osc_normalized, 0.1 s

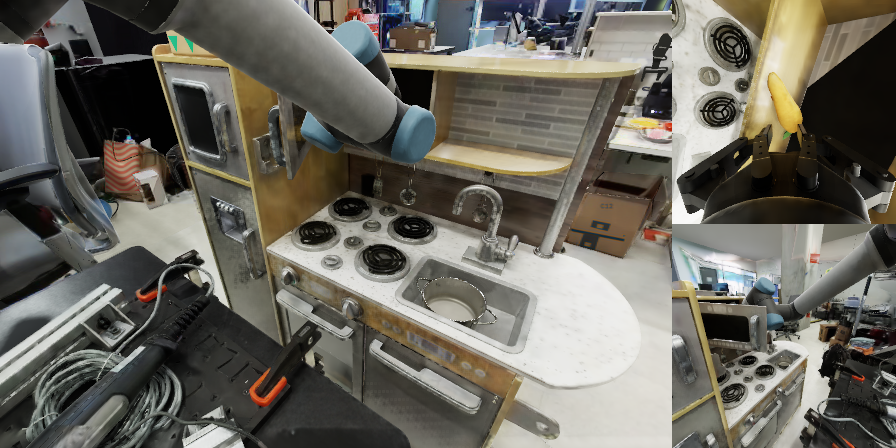R 940 56 349, 76 11 -64, 58 35 74, 39. Camera 260 -327 581, 64 54 -55, 63 -77 -3

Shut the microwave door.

[-0.031, -0.009, 0.019, -0.004, -0.001, 0.019, 0.17]
